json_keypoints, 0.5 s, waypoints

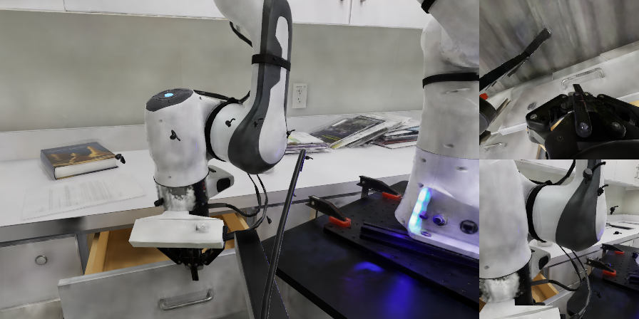R 278 361 -47, 8 -13 -99, 69 72 -4, 0. Camera -166 613 334, 74 -60 -29, -63 -78 0
{"arm": {"points": [268.7, 376.7, 72.0, 271.1, 354.1, -46.3, 285.3, 368.8, -47.0]}}

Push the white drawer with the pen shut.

{"arm": {"points": [331.2, 371.3, 56.2, 341.7, 340.9, -59.9, 354.7, 357.5, -61.1]}}
